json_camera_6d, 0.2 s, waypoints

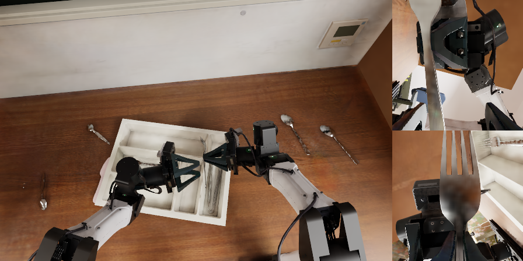R 33 83 777, -97 7 22, 20 69 70, 7. L 0 110 726, 98 -16 8, -5 -67 -74, 50. Camera 917, -2 -45 -89
{"right": {"position": [0.033, 0.083, 0.777], "rotation": [0.104, -0.724, 0.682, 0.202, 0.687, 0.698], "gripper": 0.007}, "left": {"position": [0.000, 0.110, 0.726], "rotation": [-0.167, -0.722, 0.672, -0.050, -0.674, -0.737], "gripper": 0.050}}

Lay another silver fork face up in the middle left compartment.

{"right": {"position": [0.029, 0.080, 0.758], "rotation": [0.073, -0.739, 0.670, 0.185, 0.670, 0.719], "gripper": 0.000}, "left": {"position": [0.015, 0.120, 0.725], "rotation": [-0.140, -0.723, 0.676, -0.043, -0.678, -0.734], "gripper": 0.051}}
